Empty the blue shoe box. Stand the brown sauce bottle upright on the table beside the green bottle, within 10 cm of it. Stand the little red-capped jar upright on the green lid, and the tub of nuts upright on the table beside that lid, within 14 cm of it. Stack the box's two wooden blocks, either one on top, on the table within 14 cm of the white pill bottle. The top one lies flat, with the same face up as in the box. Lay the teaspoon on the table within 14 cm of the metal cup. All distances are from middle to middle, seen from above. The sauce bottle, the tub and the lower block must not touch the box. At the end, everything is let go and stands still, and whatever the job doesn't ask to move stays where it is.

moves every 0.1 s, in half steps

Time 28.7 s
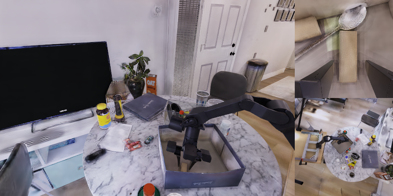C527 R538646358483594470404491526044

R498520494
R500510497
R502506499
hold
hold
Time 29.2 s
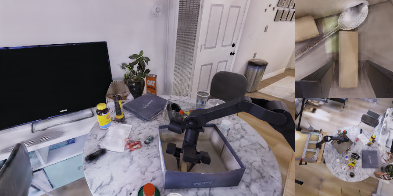C527 R538648358483594470404491526044

R502502499500500500460
R502502499500500500460
R500500500500500500472
R500502500500500500479
R500500500500500500480
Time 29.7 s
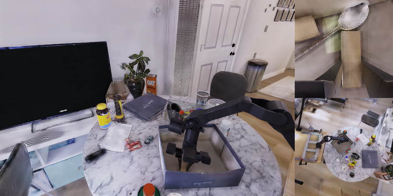C527 R538648358483594470404491526022

R502502499500500500479
hold
hold
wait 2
R506480510
R511460522500502500490
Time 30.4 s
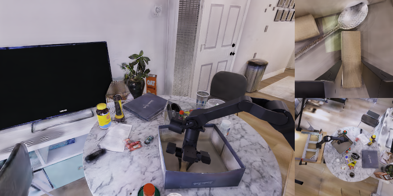C527 R538648358482594470404490527022

R534434537502518496490
R553420544504532492490
R575422546503548487490
R587428542503558485490
R595436538504566486490
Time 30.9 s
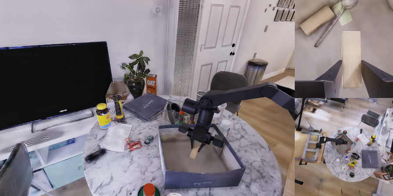C527 R555628370483596479419498559022

R595440535505568488490
R593444537505568491490
R596448537504570492490
R599454537503570495490
R601458536505572496490
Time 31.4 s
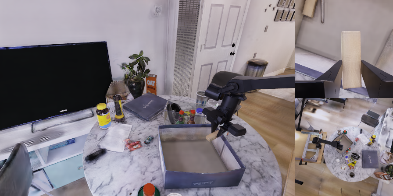C527 R579615379483598495466499594022

R602468534506572498490
R602478534506574500490
R602494534505574503490
R603502536505574503490
R603516539507574505490
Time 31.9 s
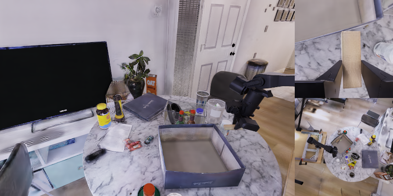C527 R605612388485598511530494595022

R600526539508574506490
R593542542509572508490
R588550549509570511490
R576564554510568512490
R567576558510564512490
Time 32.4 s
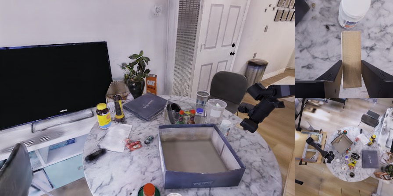C527 R626625399490596526580492560022

R550586550509552511490
R539588543508540509490
R521576525504522505490
R507560512503510503490
R500532503
